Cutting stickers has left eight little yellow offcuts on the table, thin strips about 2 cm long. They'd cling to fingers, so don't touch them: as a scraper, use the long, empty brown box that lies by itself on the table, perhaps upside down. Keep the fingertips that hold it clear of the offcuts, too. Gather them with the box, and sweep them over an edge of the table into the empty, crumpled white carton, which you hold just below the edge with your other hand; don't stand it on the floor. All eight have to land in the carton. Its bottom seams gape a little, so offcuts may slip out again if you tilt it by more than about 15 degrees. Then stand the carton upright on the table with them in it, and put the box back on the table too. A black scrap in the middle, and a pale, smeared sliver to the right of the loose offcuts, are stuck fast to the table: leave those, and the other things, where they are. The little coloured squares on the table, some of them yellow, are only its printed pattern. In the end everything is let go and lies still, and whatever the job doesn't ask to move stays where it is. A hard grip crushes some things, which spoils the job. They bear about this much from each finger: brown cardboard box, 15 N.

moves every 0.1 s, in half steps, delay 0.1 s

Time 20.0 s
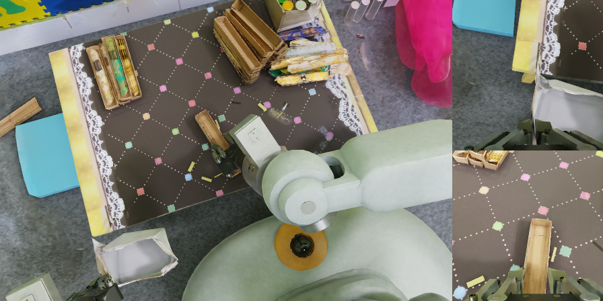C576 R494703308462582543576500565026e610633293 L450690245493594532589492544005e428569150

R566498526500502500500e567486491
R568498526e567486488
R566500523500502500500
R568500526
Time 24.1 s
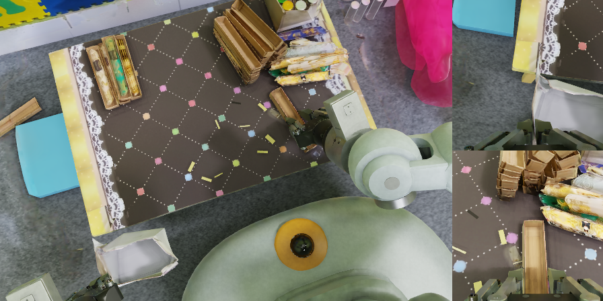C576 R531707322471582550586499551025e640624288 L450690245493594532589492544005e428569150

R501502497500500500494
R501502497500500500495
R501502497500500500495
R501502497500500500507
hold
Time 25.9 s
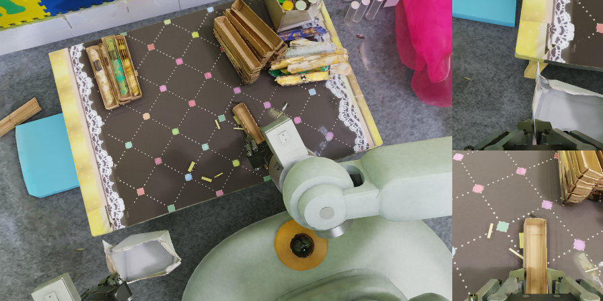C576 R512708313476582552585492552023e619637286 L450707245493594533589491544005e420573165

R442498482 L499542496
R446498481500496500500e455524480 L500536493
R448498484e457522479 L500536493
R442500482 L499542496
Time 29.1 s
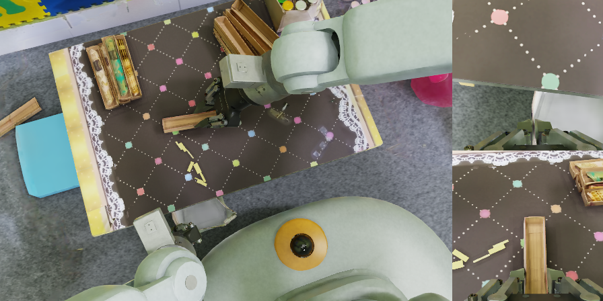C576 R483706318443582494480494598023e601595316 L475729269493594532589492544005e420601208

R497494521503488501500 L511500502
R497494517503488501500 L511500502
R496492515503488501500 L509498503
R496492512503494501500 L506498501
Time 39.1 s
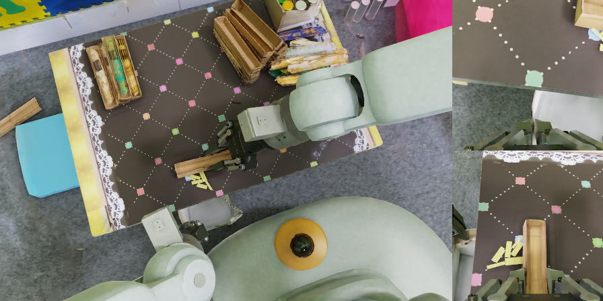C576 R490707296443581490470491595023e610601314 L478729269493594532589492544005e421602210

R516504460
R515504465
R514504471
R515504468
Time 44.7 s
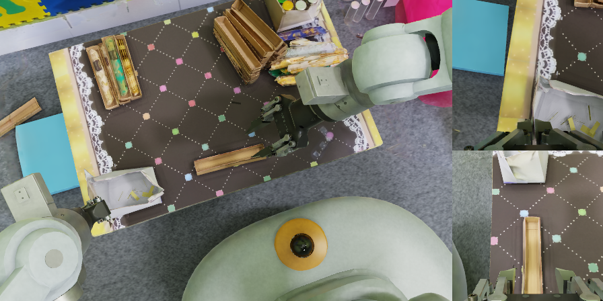C576 R509692302445582485473499596042e628583314 L442695275493594532589492544005e417580177

L500504500499500498523
L498502501500500500517
L498500501500500500505
hold
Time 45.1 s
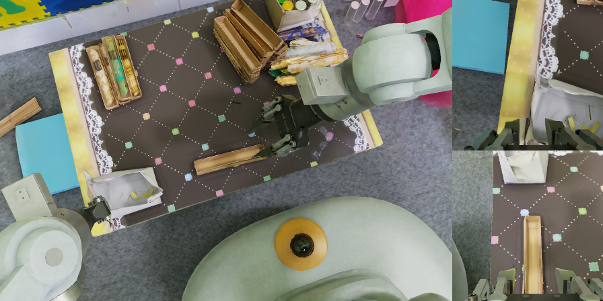C576 R509692302445582485473499596042e628583314 L442696275493595532589491544027e417581177

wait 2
L500482493
L503464486
L502448484
L504448485
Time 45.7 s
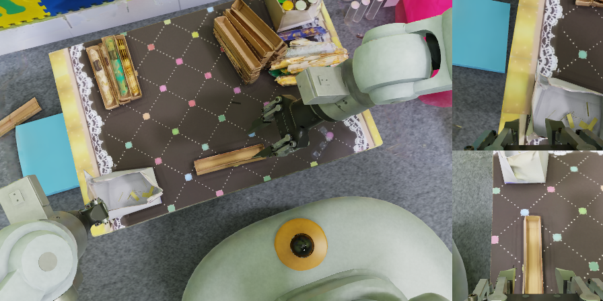C576 R509692302445582485473499596042e628583314 L442692273494595531589491544028e417579175

L501452487
L500472493
L499478496
L500478490
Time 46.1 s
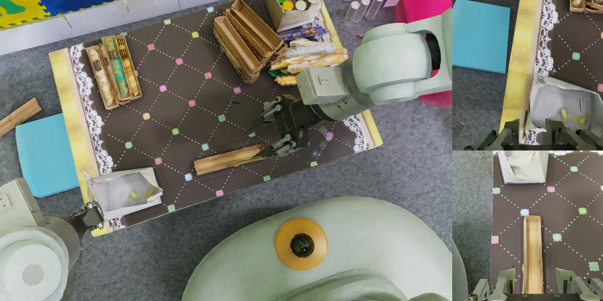C576 R509692302445582485473499596042e628583314 L443684271494595532589491544028e419576170

Re493488504 L499476491
Re493488504 L500480493
L499484496
L499486496
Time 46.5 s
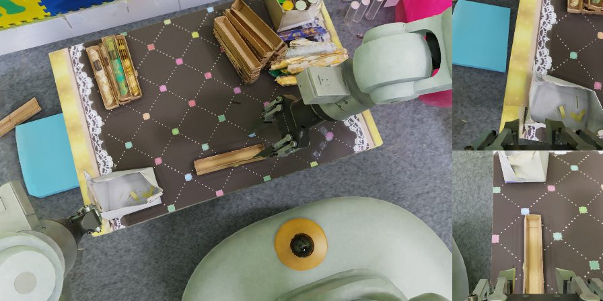C576 R510692302445582485473499596042e627582314 L443680269494595532589491544028e419574167

L499488496
L498488497
L497488495
L498490497
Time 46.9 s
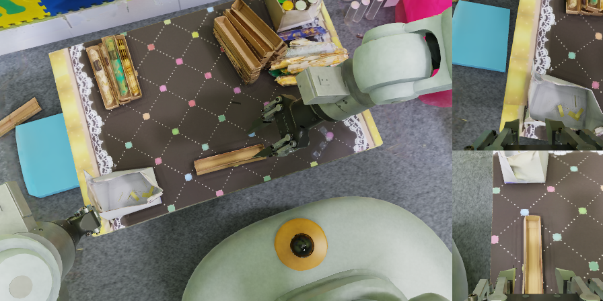C576 R510692302445582485473499596042e627582314 L443678269494595532589491544028e420573166

L498496497
hold
hold
hold
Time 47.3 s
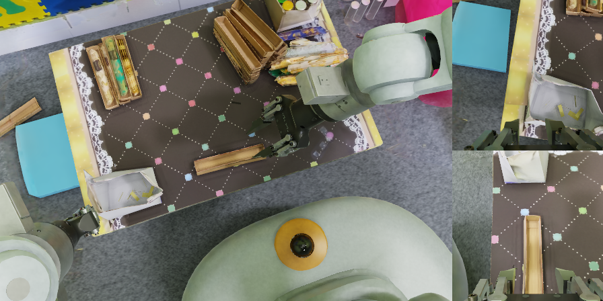C576 R510692302445582485473499596042e627582314 L443677268494595532589491544028e420573165

hold
hold
hold
hold
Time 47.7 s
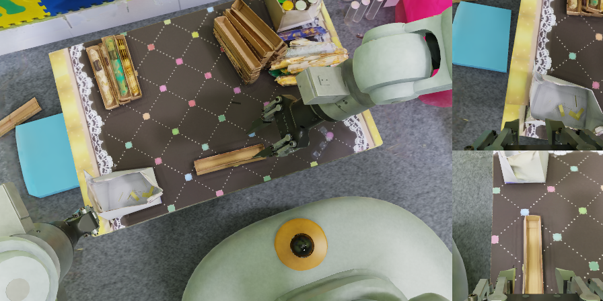C576 R510692302445582485473499596042e627582314 L443677268494595532589491544028e420573165

hold
hold
hold
hold
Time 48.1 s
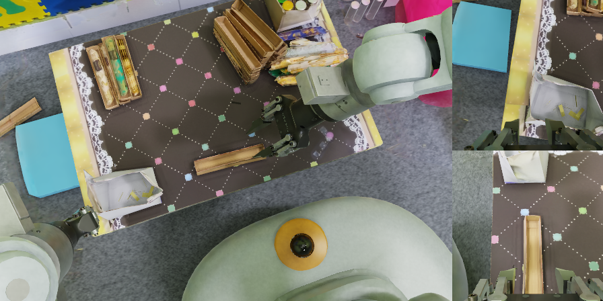C576 R510692302445582485473499596042e627582314 L443677268494595532589491544028e420573165

hold
hold
hold
hold
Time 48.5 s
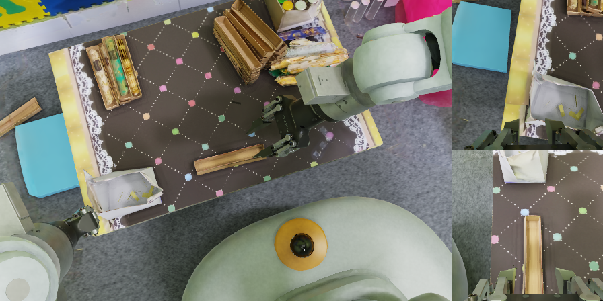C576 R510692302445582485473499596042e627582314 L443677268493595532589491544028e420573165

done
